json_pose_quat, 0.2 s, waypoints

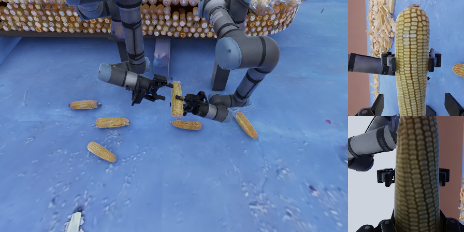R -457 16 349, -5 90 43, -2 43 -90, 55. L -413 41 359, 5 -90 -44, -2 44 -90, 88. Camera -1083 25 1047, 61 -1 -79, 0 -100 1
{"right": {"position": [-0.457, 0.016, 0.349], "rotation": [0.847, -0.532, -0.015, 0.022], "gripper": 0.055}, "left": {"position": [-0.413, 0.041, 0.359], "rotation": [0.015, -0.021, 0.847, -0.531], "gripper": 0.088}}

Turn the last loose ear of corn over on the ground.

{"right": {"position": [-0.452, -0.004, 0.335], "rotation": [0.846, -0.533, -0.015, 0.021], "gripper": 0.015}, "left": {"rotation": [0.014, -0.022, 0.848, -0.530], "gripper": 0.087}}
